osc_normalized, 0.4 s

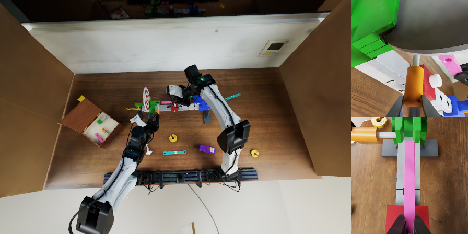R 388 22 216, 0 65 -76, 100 0 1, 7. L 313 121 194, 87 -40 -29, 5 -52 85, 13. Camera 40 22 909, 35 0 -94, -3 -100 -1

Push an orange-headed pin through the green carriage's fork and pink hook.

[0.000, 0.004, 0.003, 0.000, 0.000, 0.000, 1.00, 0.001, 0.007, -0.016, 0.004, 0.009, 0.005, 1.00]
